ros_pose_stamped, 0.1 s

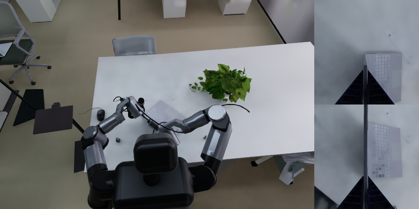R 356 -69 234, 50 16 -85, 68 -67 28, 8. L 523 91 230, 44 8 -89, 68 -68 28, 8. Camera -122 -30 1334, 53 -2 -85, -9 -100 -3
right_pose: {position: {x: 0.3562, y: -0.0691, z: 0.2341}, orientation: {x: 0.873, y: 0.404, z: 0.272, w: 0.036}}
right_gripper: {position: 0.0082}
left_pose: {position: {x: 0.5233, y: 0.0909, z: 0.2297}, orientation: {x: 0.887, y: 0.399, z: 0.224, w: 0.058}}
left_gripper: {position: 0.0082}

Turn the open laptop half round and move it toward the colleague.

right_pose: {position: {x: 0.3725, y: -0.0840, z: 0.2369}, orientation: {x: 0.839, y: 0.466, z: 0.280, w: 0.019}}
right_gripper: {position: 0.0000}
left_pose: {position: {x: 0.5102, y: 0.1008, z: 0.2345}, orientation: {x: 0.853, y: 0.467, z: 0.232, w: 0.042}}
left_gripper: {position: 0.0000}
